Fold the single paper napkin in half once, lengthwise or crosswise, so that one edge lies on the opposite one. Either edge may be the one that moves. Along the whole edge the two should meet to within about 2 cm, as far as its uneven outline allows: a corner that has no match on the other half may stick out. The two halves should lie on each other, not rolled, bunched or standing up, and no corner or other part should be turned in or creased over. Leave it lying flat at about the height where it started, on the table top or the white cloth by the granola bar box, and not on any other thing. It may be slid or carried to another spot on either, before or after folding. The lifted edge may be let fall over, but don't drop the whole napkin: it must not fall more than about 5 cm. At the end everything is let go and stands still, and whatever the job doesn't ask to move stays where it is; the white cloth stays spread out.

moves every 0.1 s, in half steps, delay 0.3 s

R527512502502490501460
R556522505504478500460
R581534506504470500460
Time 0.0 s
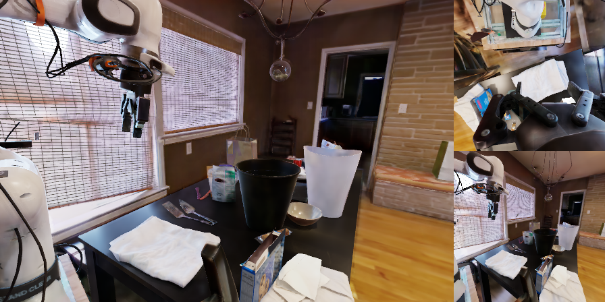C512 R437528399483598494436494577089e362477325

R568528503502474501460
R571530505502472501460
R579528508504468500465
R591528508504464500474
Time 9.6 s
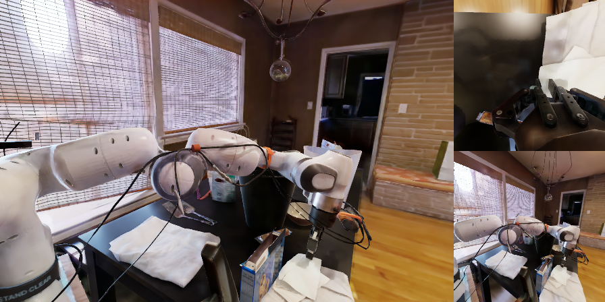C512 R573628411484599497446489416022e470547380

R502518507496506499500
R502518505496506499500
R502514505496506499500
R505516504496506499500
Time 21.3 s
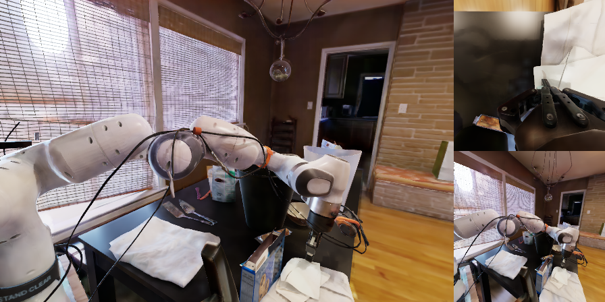C512 R572630410486599499445491417000e469535383

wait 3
R498492499497500501540
R495482496494498504540
R488482487491496505540
R483482483490496509540
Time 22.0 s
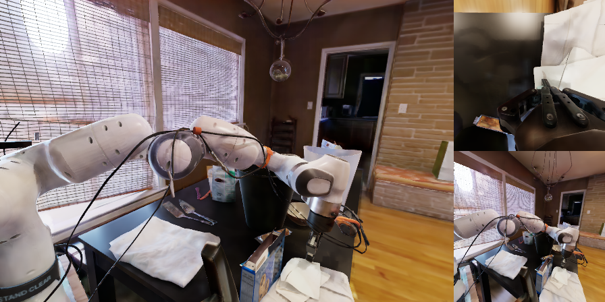C512 R572630410486599499445491417002e468535383

R481490482487496510540
R481496482487494510540
R489506489491496507540
R495516496496498505540
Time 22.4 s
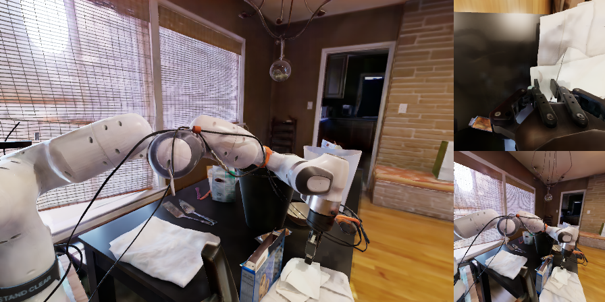C512 R571629408484599494447486416038e468535383

R500526500497498503533
R503530499499498504524
R503530499499498502515
R504530500499500502506
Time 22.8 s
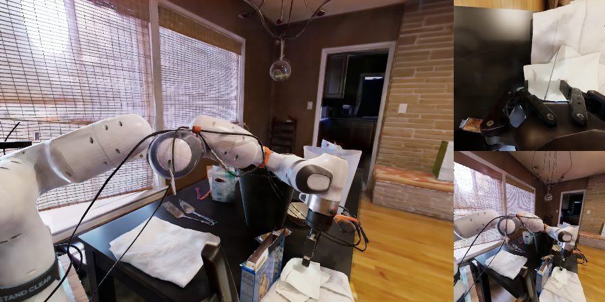C512 R569630406482598491449482416074e468536384

R501520492e505518493
R500512485
R497502480
R491496475
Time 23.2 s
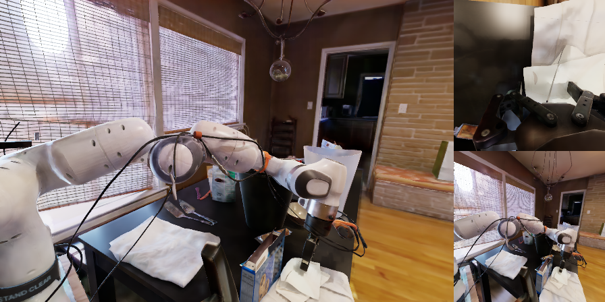C512 R568634406481598489449481416089e469538384

R485486473
R481478471
R477476471
R474476474503496503500
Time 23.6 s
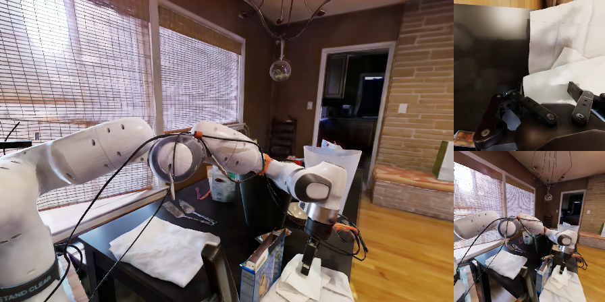C512 R568635403482598489448481417089e468536384

R477482482503494503500
R481486488503494503500
R489480500501494503500
R496470509502494501500
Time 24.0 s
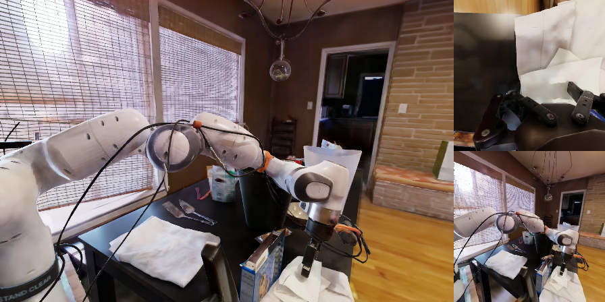C512 R567633399482598489447481418089e468531383

R508462529504492500500
R515454543510492497500
R516462541510494497500
R516472536511494500500
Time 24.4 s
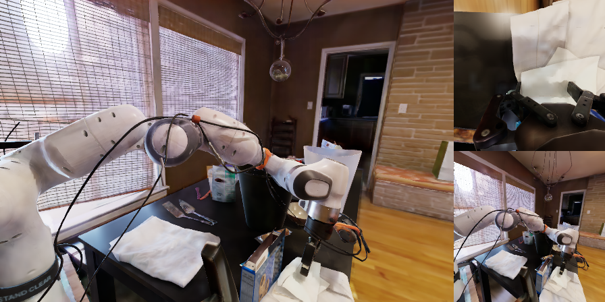C512 R566631400482598490447482417089e467528384

R512482530510496502500
R510490528510496502500
R511494526512496503500
R509498521510496502500
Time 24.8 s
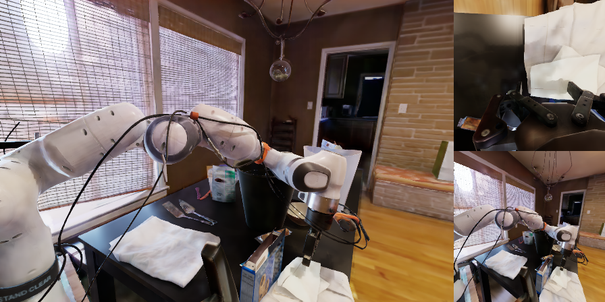C512 R569626404485599491448485416089e466527384

R508500518509498504500
R505502515509498504500
R506502513509498504500
R506502513509498504500
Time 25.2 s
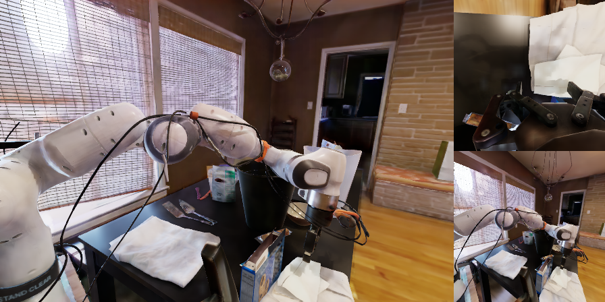C512 R570625406486599492448486416089e466527384

R506502513509498504500
R506502511507498503500
R510498508506496500500
R512492509
R508490507
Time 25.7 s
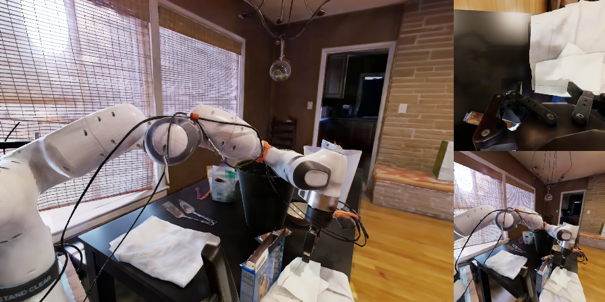C512 R569626406484599494448486415089e467528384

R504492506
R501496503
hold
hold
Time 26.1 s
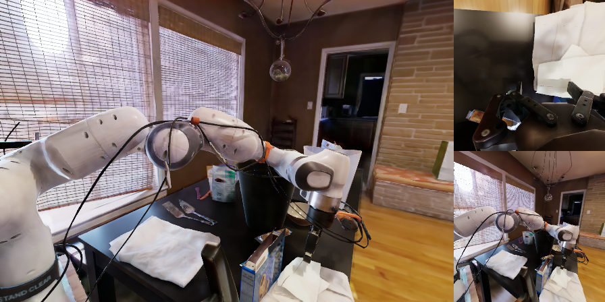C512 R570625407485599496450489414089e468530383

hold
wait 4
R498504499500502500460
R498510499500504500460
R498516499500504500460
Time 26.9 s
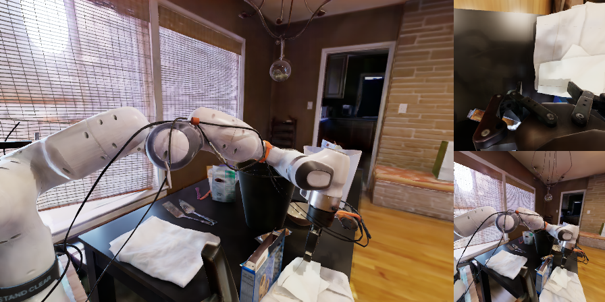C512 R570625407485599496450489414089e468530383

R500520500500506500460
R502520501500506500460
R504520501498508499464
R506520502499508497474
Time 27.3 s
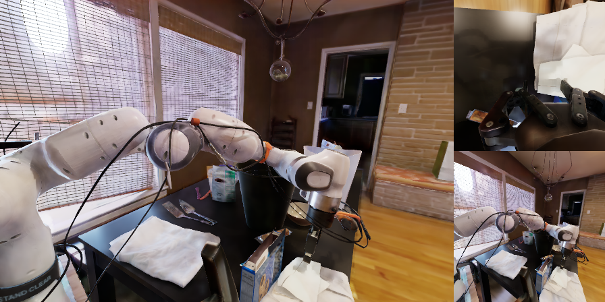C512 R570627407484599496450488414058e468531383

R509520504499508497483
R511514504500506496493
R512516503500506496500
R514516503500506496500
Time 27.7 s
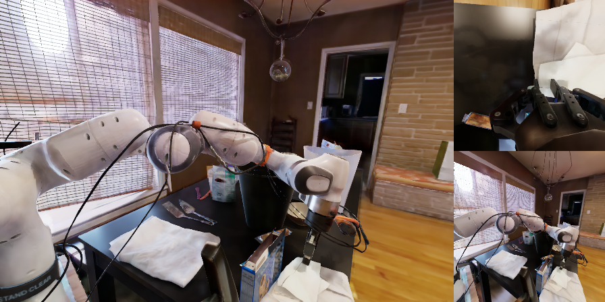C512 R569630407483598495450487415022e468532383

R514514503500506496500
R514518503500506496500
R512522503500506496500
R512522503500506496500
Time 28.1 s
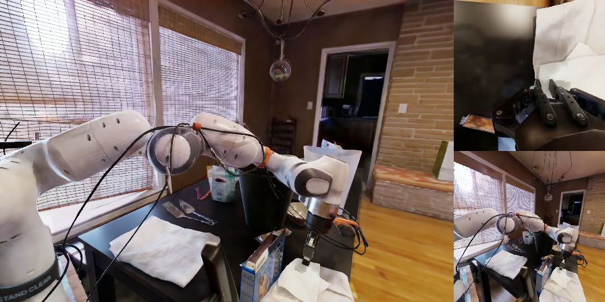C512 R569631407483598495450487415022e468533383

R500500500500500500500
hold
hold
hold
